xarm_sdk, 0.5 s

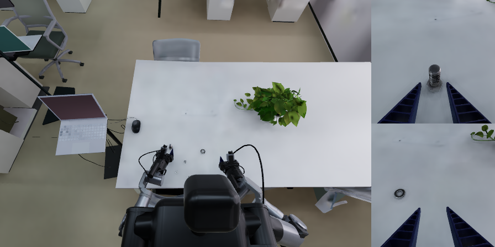R 365 -225 121, 81 13 -57, 16 -99 0, 46. L 455 147 42, 83 -31 -46, -35 -94 0, 46. Camera 48 51 1256, 45 -2 -89, -2 -100 1
right.set_servo_cartesian([365.2, -225.2, 120.6, 179.6, -55.3, 9.4])
right.set_gripper_position(381)
left.set_servo_cartesian([454.6, 147.1, 41.6, -179.7, -62.9, -20.6])
left.set_gripper_position(377)

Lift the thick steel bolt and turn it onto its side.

right.set_servo_cartesian([365.4, -225.1, 120.7, 179.5, -55.3, 9.5])
right.set_gripper_position(383)
left.set_servo_cartesian([466.7, 141.9, 35.0, -180.0, -62.8, -20.4])
left.set_gripper_position(374)
